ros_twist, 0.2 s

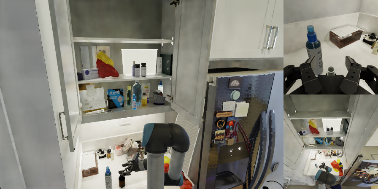R 458 217 159, 50 77 -40, 84 -54 0, 62. Camera -471 379 992, 91 -31 -27, -32 -95 0

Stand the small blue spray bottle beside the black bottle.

twist: {linear: {x: 0.085, y: -0.049, z: 0.061}, angular: {x: -0.08, y: 0.06, z: -0.24}}
gripper: {position: 0.062}
